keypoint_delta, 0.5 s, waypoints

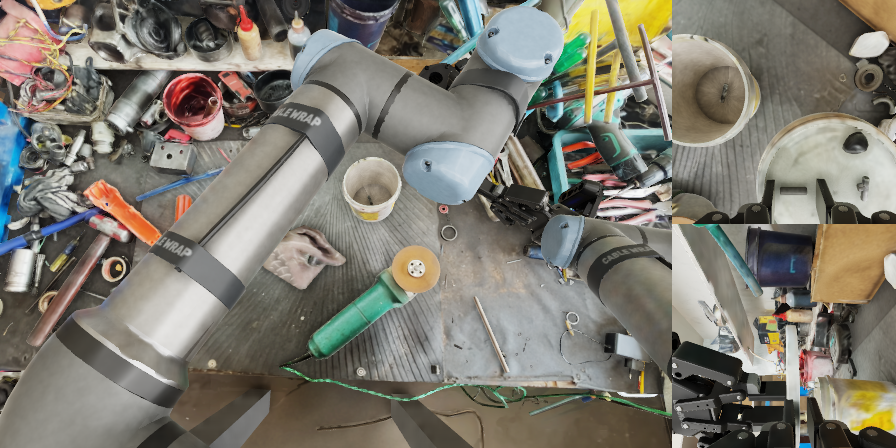R 255 648 239, -84 0 54, 0 100 -1, 13. L 179 629 260, 1 100 -1, 82 0 57, 32. Camera 793, 0 97 26, 100 0 0

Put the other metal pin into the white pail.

R500500500500513500500488500 L499501500473501482526500518
